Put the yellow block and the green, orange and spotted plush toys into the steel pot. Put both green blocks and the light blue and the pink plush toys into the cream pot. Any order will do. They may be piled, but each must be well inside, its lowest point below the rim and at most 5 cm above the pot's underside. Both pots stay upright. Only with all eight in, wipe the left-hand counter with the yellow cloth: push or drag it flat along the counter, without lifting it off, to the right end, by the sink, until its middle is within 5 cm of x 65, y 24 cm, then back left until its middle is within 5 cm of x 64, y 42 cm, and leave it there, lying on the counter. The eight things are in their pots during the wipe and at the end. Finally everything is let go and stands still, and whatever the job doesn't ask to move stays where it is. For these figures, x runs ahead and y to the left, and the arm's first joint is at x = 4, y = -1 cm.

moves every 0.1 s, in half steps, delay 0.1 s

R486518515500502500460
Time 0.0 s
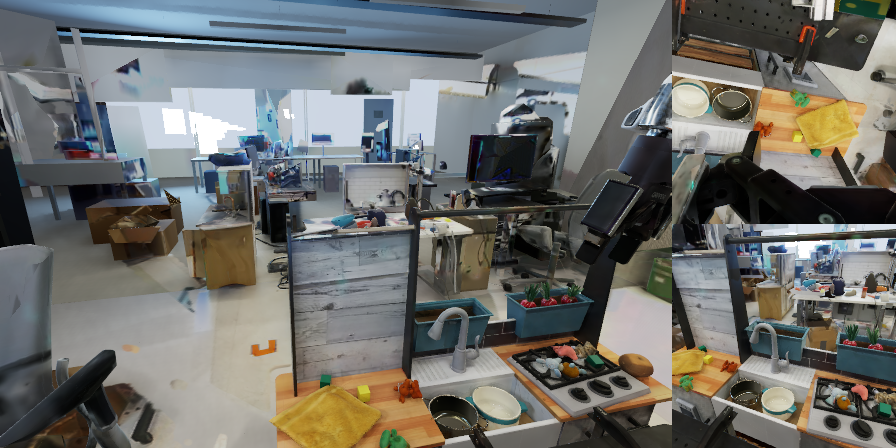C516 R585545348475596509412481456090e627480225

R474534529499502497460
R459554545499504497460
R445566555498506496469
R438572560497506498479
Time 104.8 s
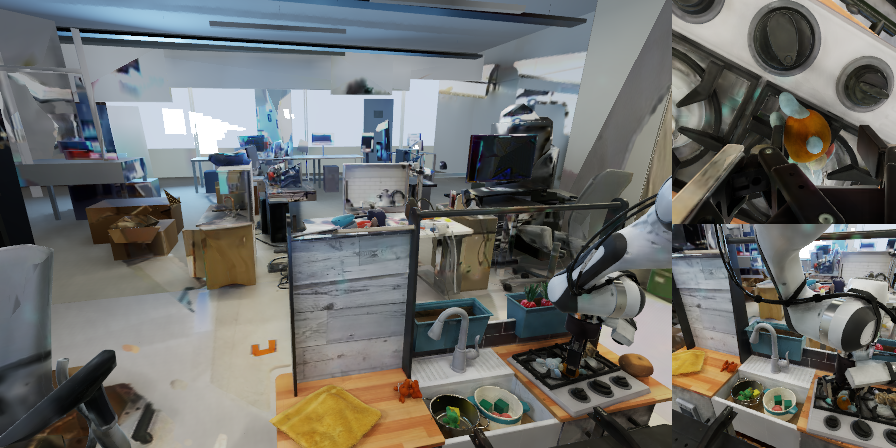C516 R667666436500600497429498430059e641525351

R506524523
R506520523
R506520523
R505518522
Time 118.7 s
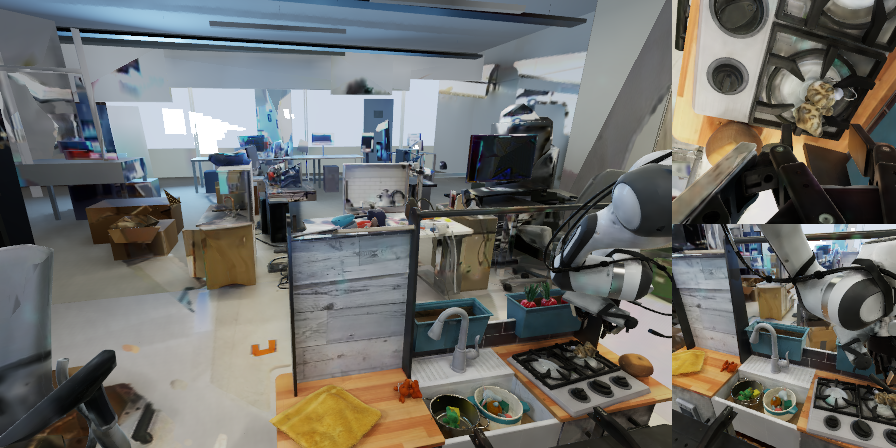C516 R689644452520596522446492584046e625519355

R525524528503510502500
R525524528503510502500
R525524528505510503500
R522522526506510502500
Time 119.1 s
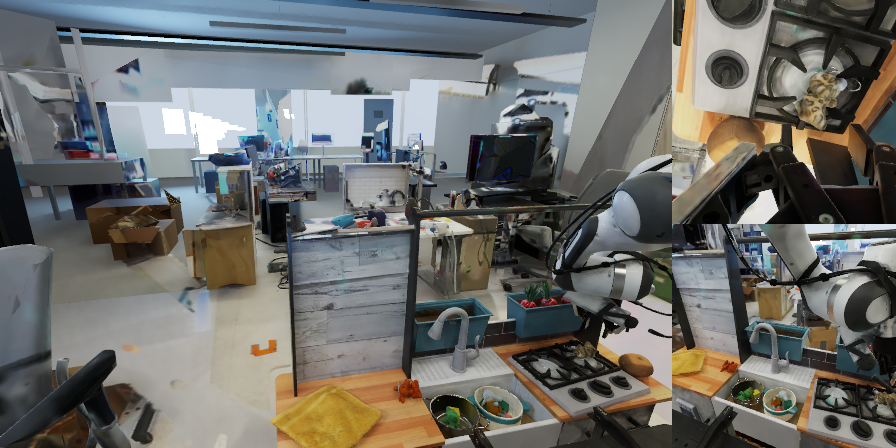C516 R692645453520596522448492585046e626521355

R516522522504508500500
R509522520503506502500
R504520519503506502500
R504520519503506502500
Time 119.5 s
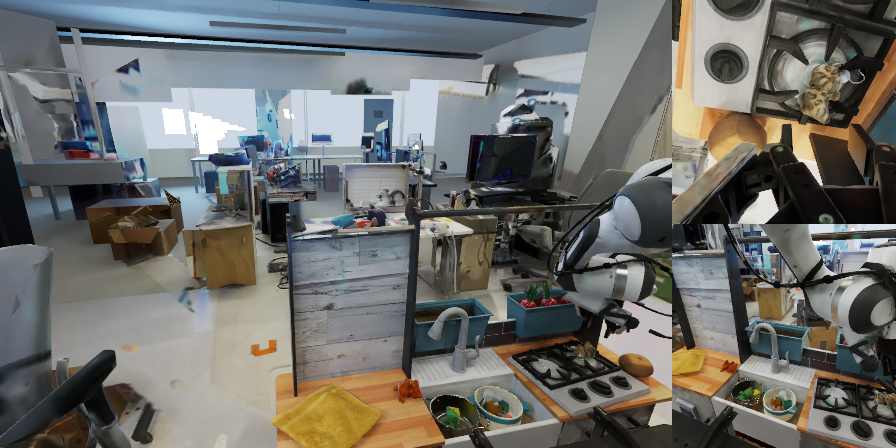C516 R693645454521595522449491586046e627524355

R503518518503506502500
R505516518
R504510517
R503502514
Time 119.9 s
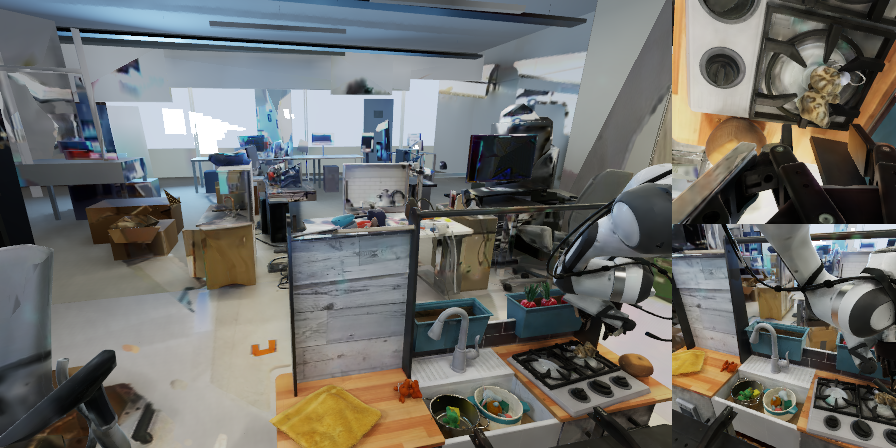C516 R694648455521595522451490587046e628526356

R501496510
R500494504
R498494499
R498496496
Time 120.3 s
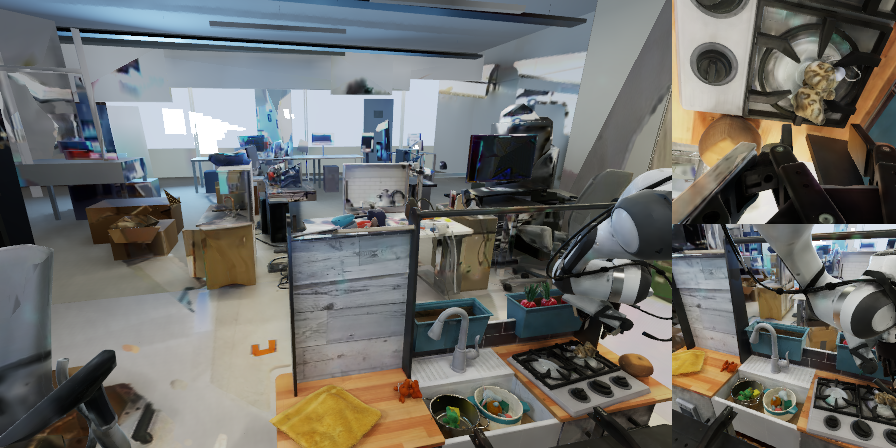C516 R694648457521595523452489587046e628528356

R499498494
R499498494
R499498494
R499498494
R496498495
R496498495
R496498495
R496498495
R496498495
R496498495
R498496496
R497496498
R496496500
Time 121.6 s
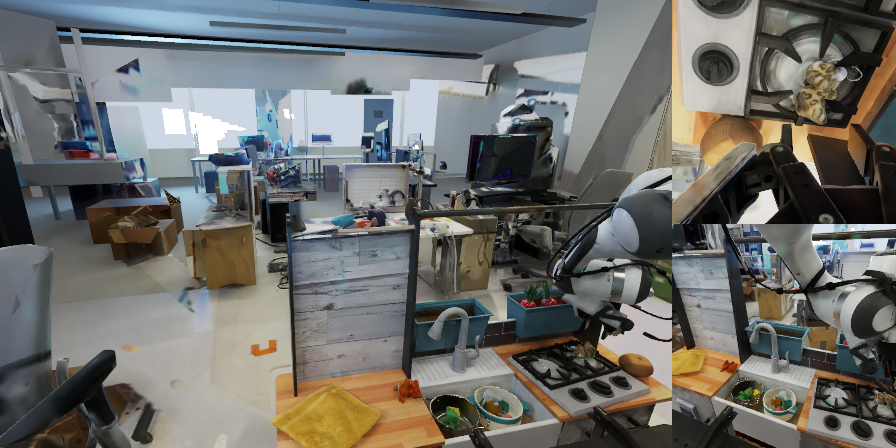C516 R694648456521595523452490587046e628527356

R496498500
hold
hold
hold
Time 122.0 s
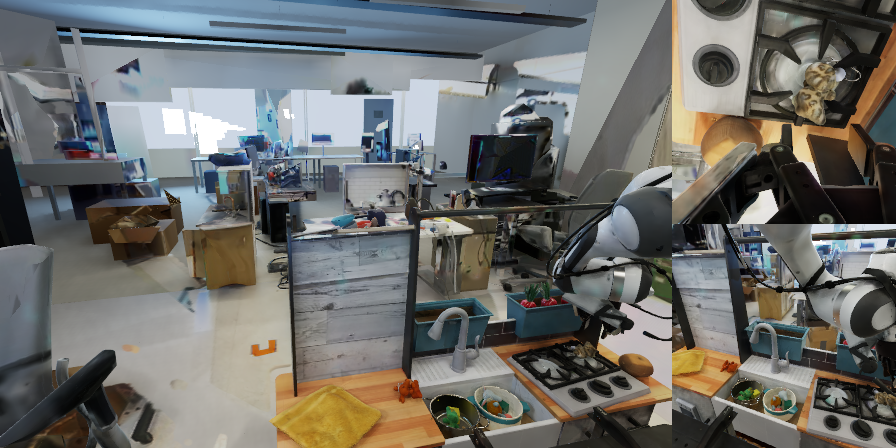C516 R694647456520595523452489587046e628527356

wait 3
R507524507502502494500
R510548514500504488500
R518572521501506487500
R525582528503506485500
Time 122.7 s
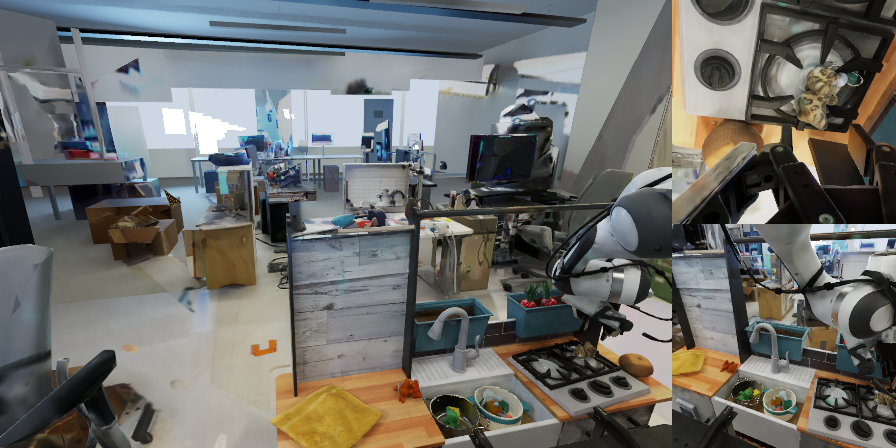C516 R693649455521595522452490587046e628528356

R529582536504504486500
R530572538506504487500
R528552537505502489500
R526542538506502490500
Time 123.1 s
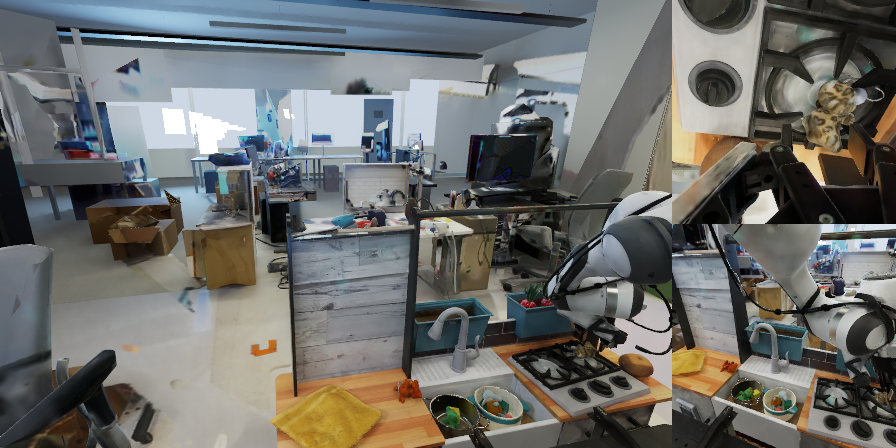C516 R694659455524595520454493588046e627537357

R523536534505502492500
R524534530504502493500
R522534526503502495500
R521534523
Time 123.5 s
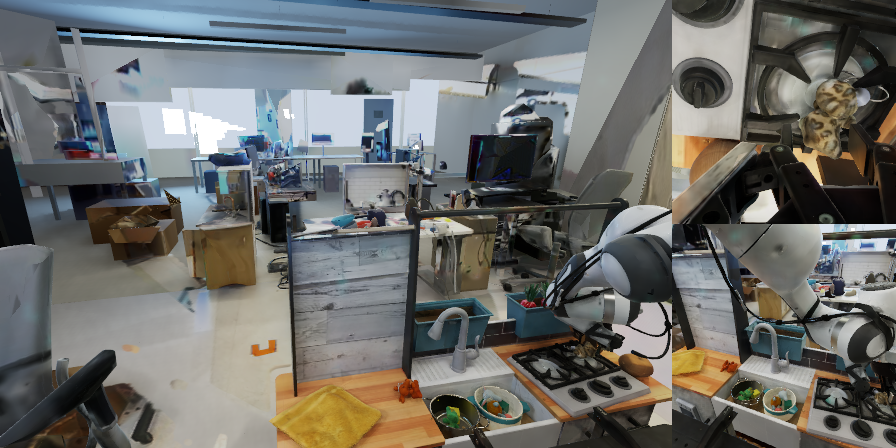C516 R696663458526594522454492588046e629544357

R518532521
R516530520
R514530519
R514524516
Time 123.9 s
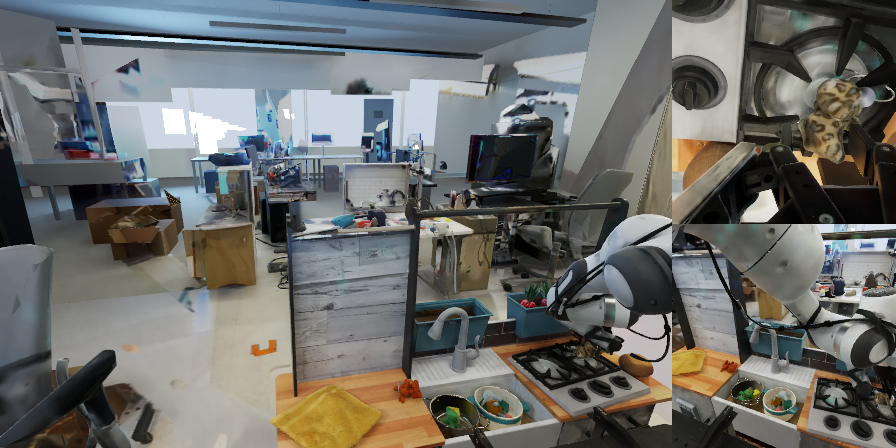C516 R697665459526594522454492588046e630548356

R512520515
R510518511
R508516510
R508514510
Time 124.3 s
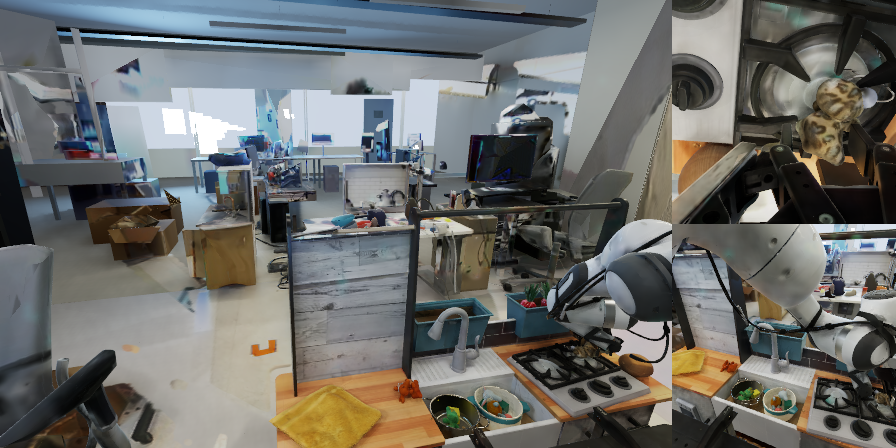C516 R698666460526594523454492588046e631551356

R509514508
R507510512
R504506512
R502506508
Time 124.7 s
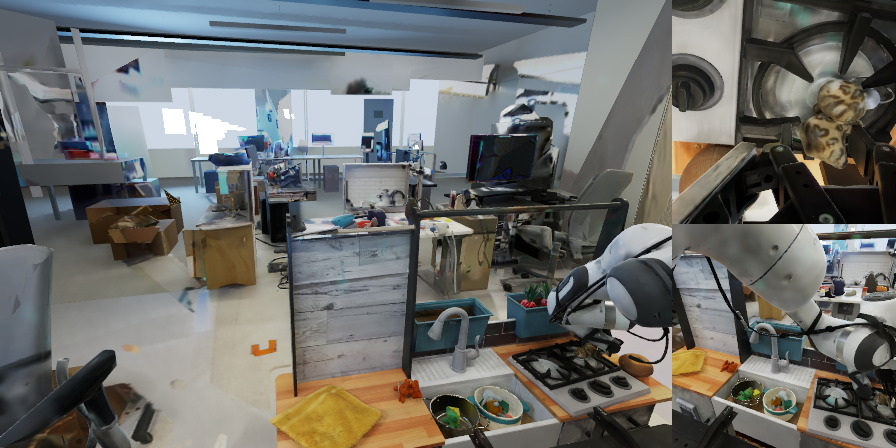C516 R699667460527594522455493589046e631552355

R500504507
R500504504
R500504504
R500504504
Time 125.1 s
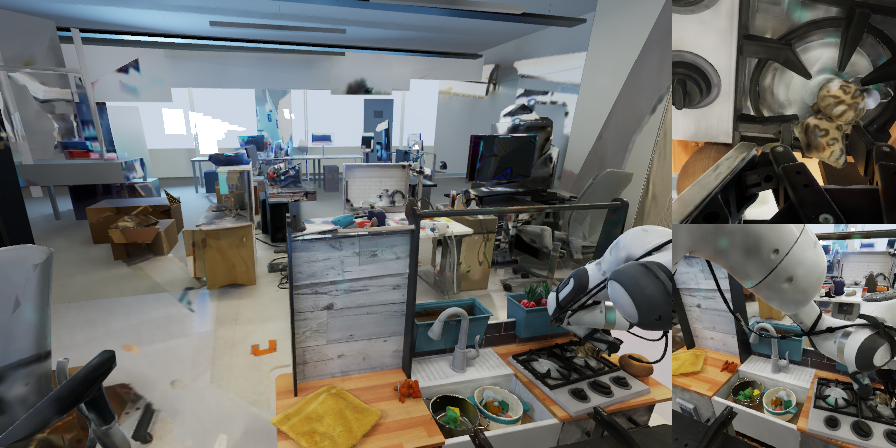C516 R699667460528594522455492589046e632553355

R500504504
R496494502
R494486498
R494484501504510505500
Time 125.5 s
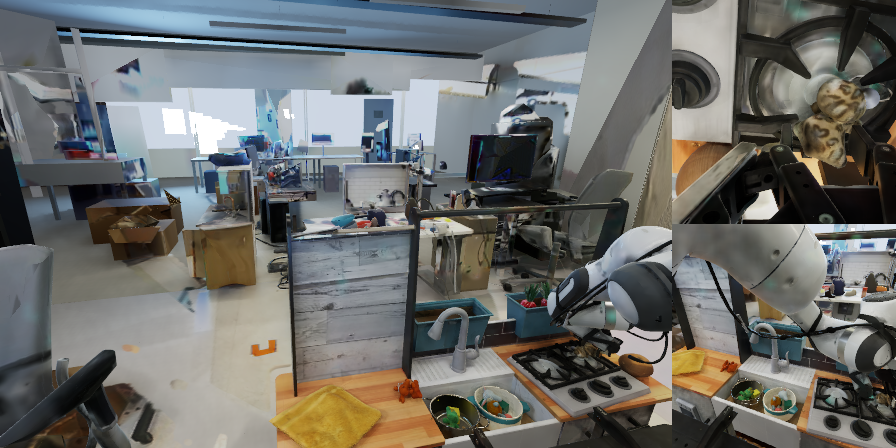C516 R699667461528594522455492589046e632554355

R496484502505522510500
R500488504507530514500
R502490508507530514500
R502494511507522512500
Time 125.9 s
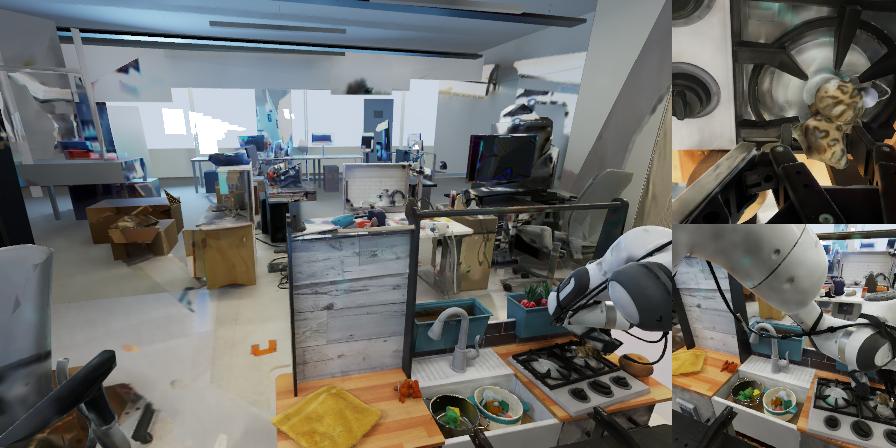C516 R699668460526594520466489593046e632554355

R501500517506512509500
R498498522508504505500
R493494526507502504500
R490488527508500503500
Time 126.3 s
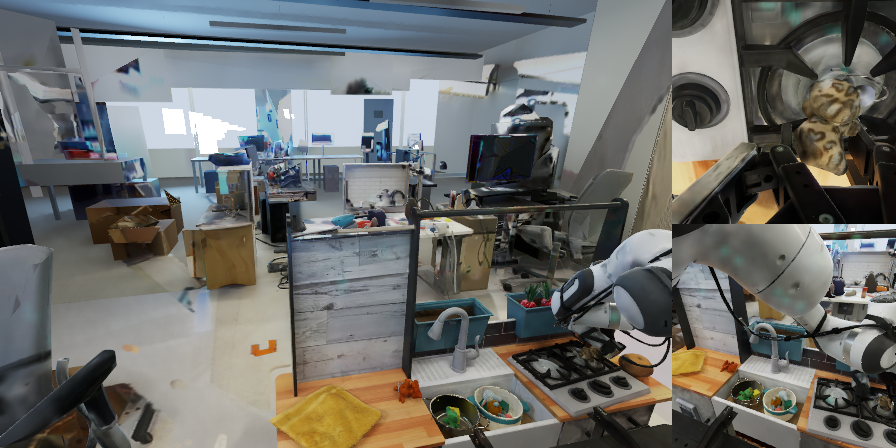C516 R701669458525595519471489595046e634556354

R490488527508500503500
R489488524508500503500
R489488524508500503500
R491488521506500502500
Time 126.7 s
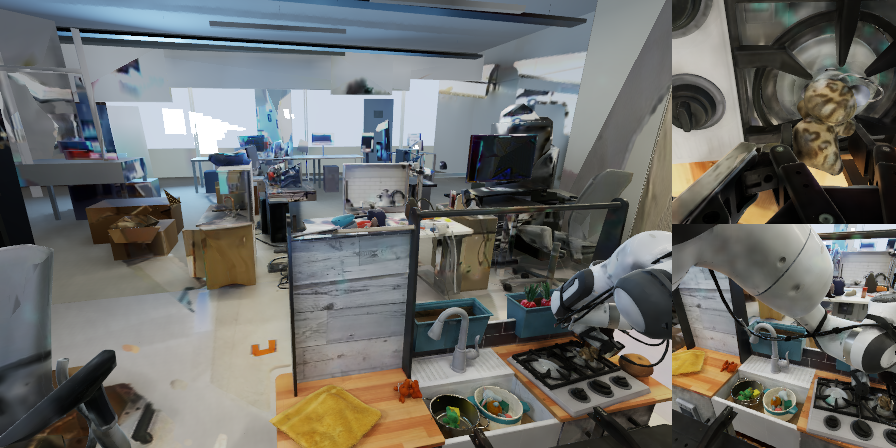C516 R700669460525595520472488595046e634557354

R495490516
R498492511
R500496504
hold
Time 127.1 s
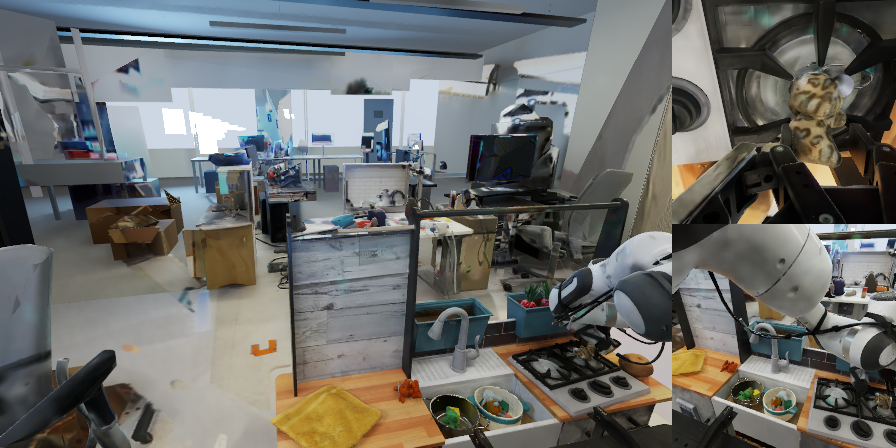C516 R699668462524595522472485595046e634557354

hold
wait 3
R502500494494500491500
R504502486488502485500
R504504483488502482500
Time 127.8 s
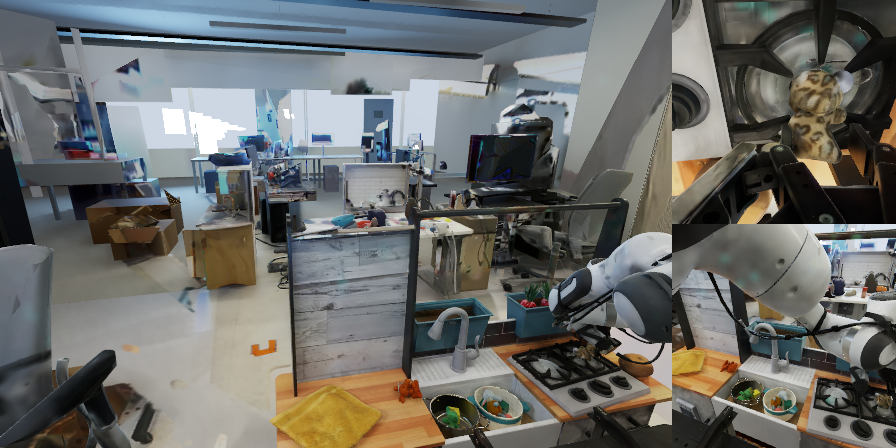C516 R700668462526594521471487595046e633558354

R500506486489504488500
R501504487493506493500
R506502487493506496500
R510498488495506497500
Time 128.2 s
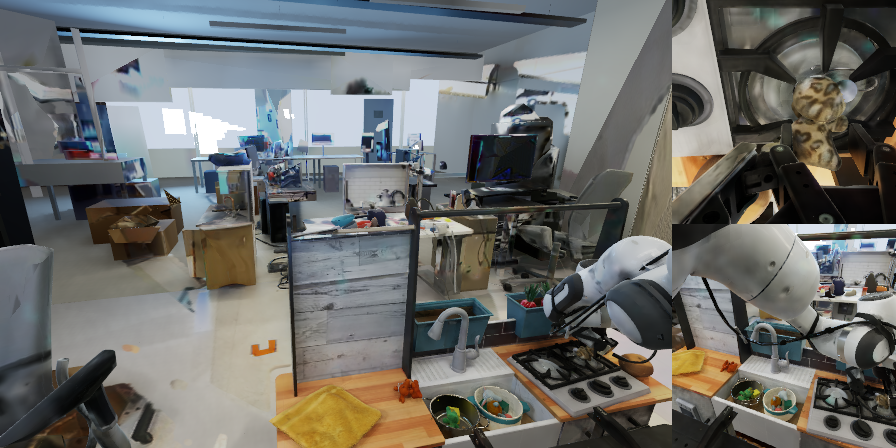C516 R699668461531593519469491595046e631559354

R509498489495506497500
R505498492
R502498497
hold
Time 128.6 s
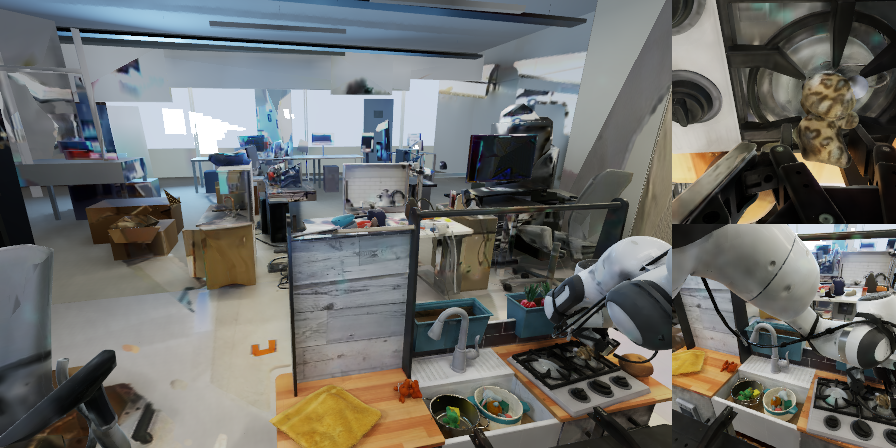C516 R700669460533593516472494596046e631559354

hold
R500498500501500503460
R500498500501500503460
R501500498501500503460
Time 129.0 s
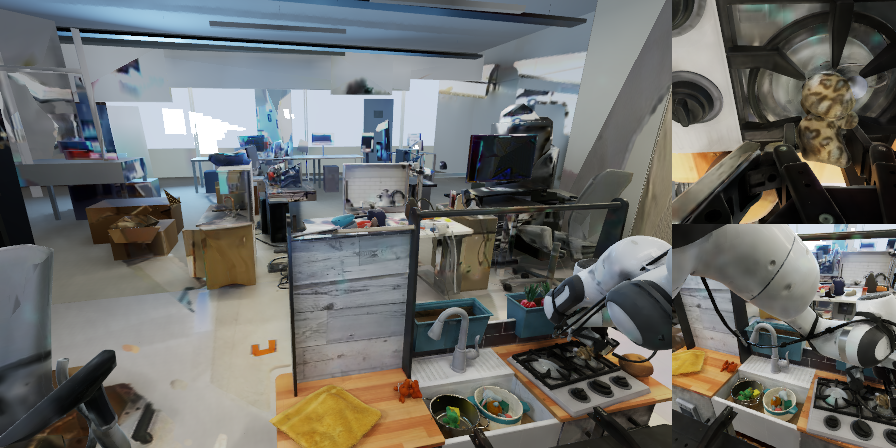C516 R700668460533593515472494596032e631559354

R500500500501500503469
R497500501501498503476
R496500502501498503476
R496500502499498502476
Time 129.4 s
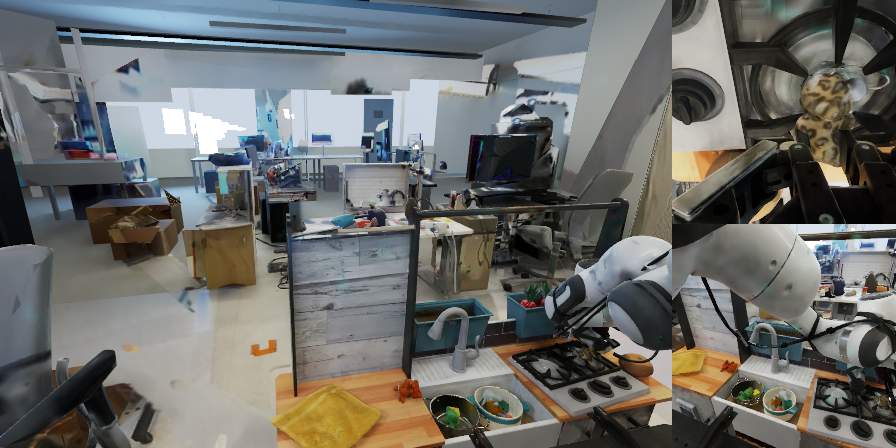C516 R701668460533593515472494596025e631559354

hold
hold
hold
hold
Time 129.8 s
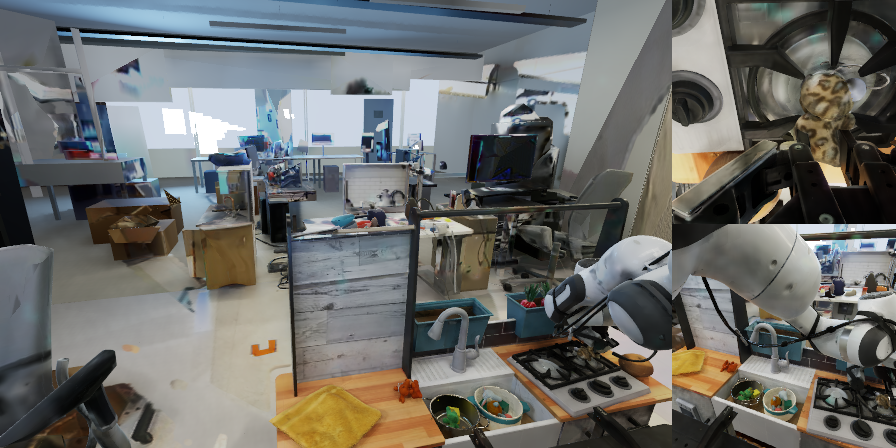C516 R700668460532594515472494596025e631559354

hold
hold
hold
hold
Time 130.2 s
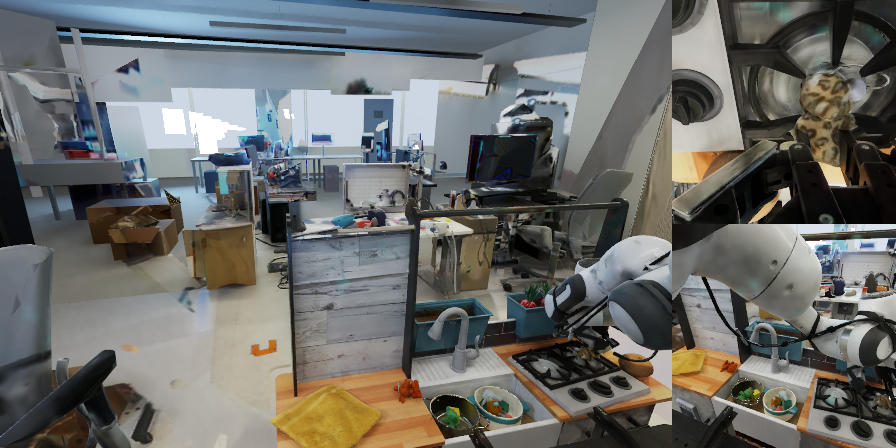C516 R700668460532594515472494596025e631558354

R491478496
R484454492
R461418482499496502490
R441390469495492504490
R417400456491490506490
R399420442490490508490
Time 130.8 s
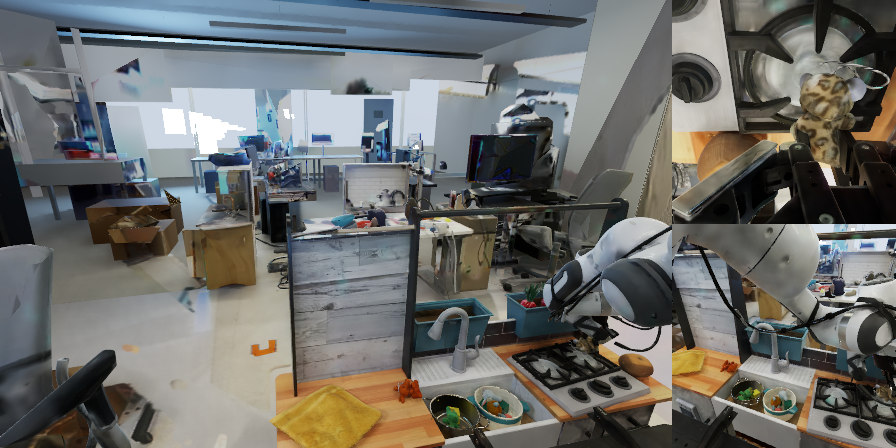C516 R698659461531594516468494595025e628549356

R391444432490492508490
R420468436494494506490
R423482434495496504490
R425490435495494504490
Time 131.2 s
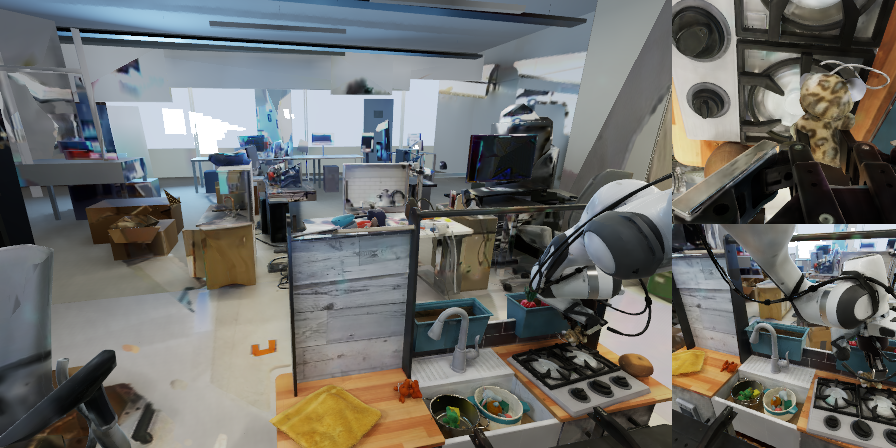C516 R683651458526596513463498593025e619532358

R420492436495494504490
R436490447
R433488450497496501490
R430488450497494501490
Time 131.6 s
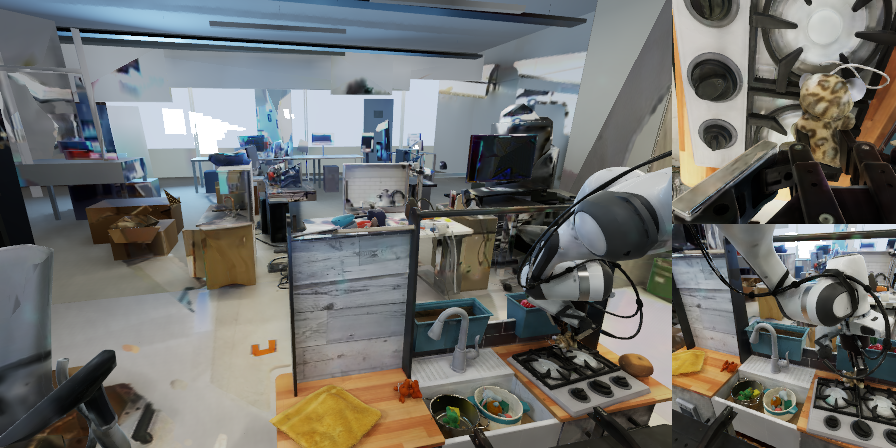C516 R672652452523597510459500591025e613525358

R420488446497494501490
R439488454
R438486453499496502490
R436486452499494502490
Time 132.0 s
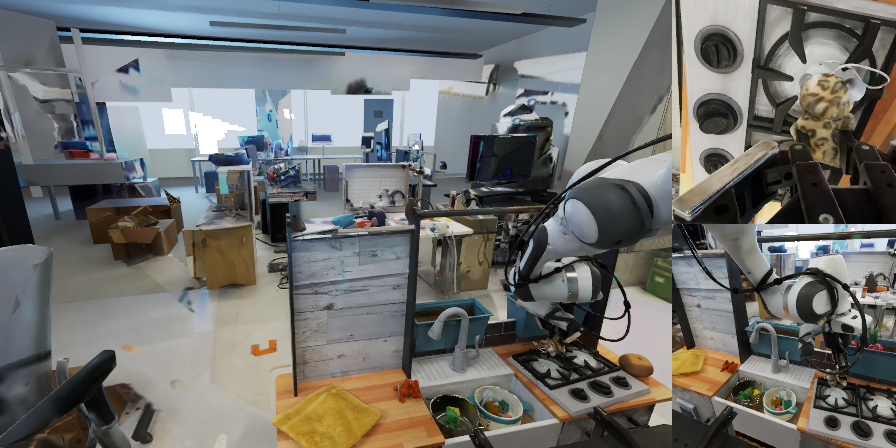C516 R659652448521597508455502589025e607520356

R426486448498494503490
R445486455
R442486453500496500490
R438486453500494500490
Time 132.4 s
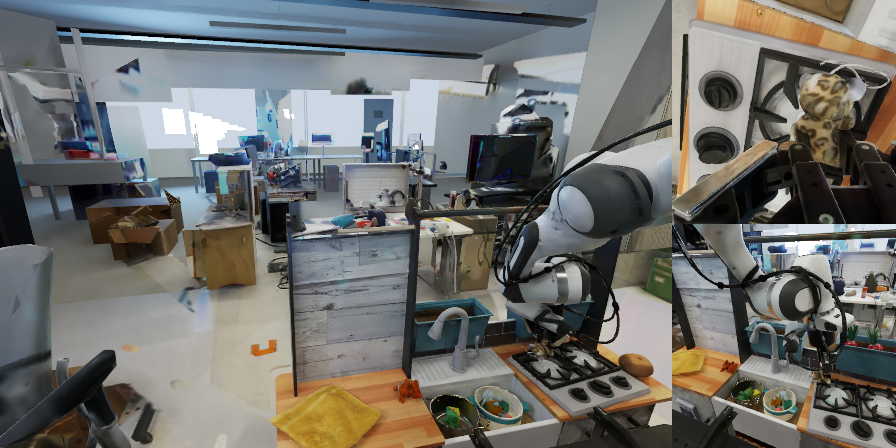C516 R649652444518598506451503587025e603517355

R428488449497494501490
R447488456
R445486455498496499490
R442488453499496502490
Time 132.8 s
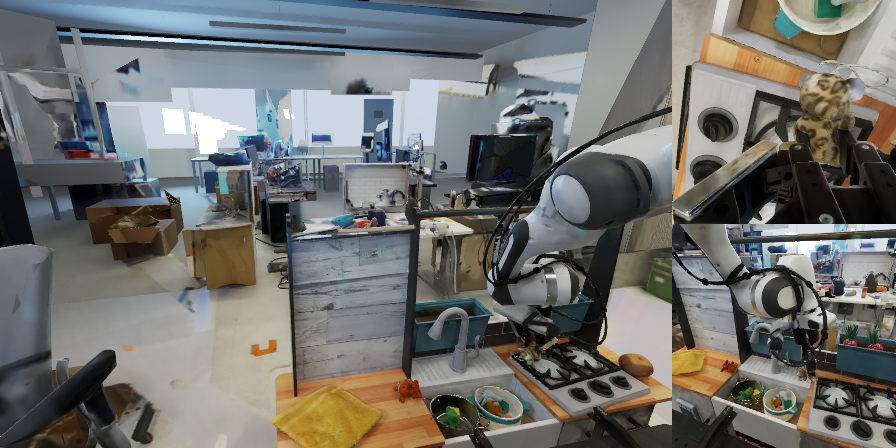C516 R637653440516599504446505584025e598513353

R433488450499496502490
R450488456
R447486456500496500490
R443488456498496499490
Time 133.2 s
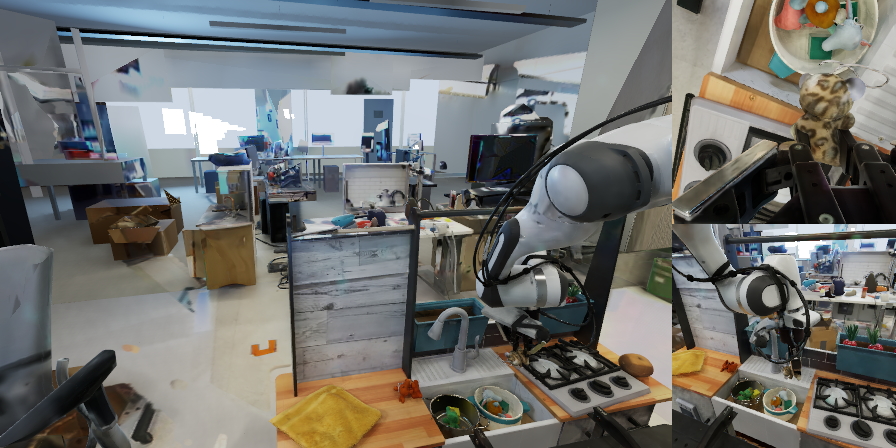C516 R626653436513599502443506582025e594510351

R433488452497496501490
R451488459
R447488456498500499490
R445488455497500501490
